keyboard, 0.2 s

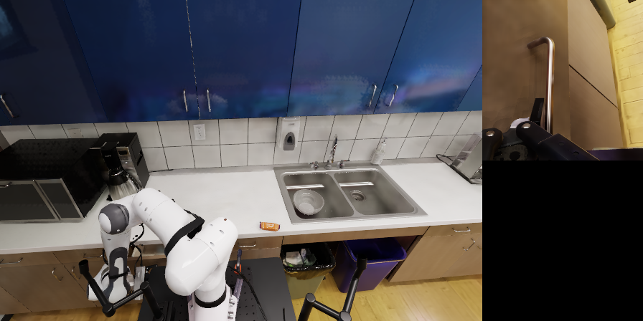R -403 1183 612, 72 55 43, 9 54 -84, 87. Camera 1219, 0 57 82, 100 0 0

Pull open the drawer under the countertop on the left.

> s6
